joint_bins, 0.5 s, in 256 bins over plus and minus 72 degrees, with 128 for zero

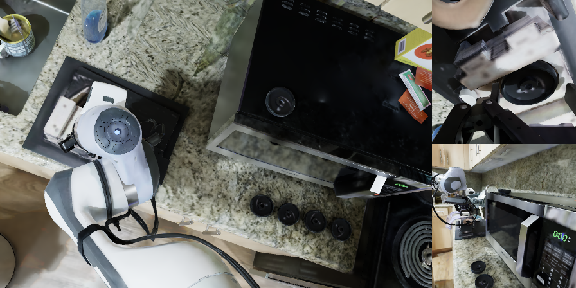R joints 7 29 15 -101 -3 147 -11, 687 273 93, 26 19 -95, -56 83 2, 74. Camera 452 208 1006, 21 -25 -95, -5 -97 24

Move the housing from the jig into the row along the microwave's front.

128 128 128 127 127 129 128 216
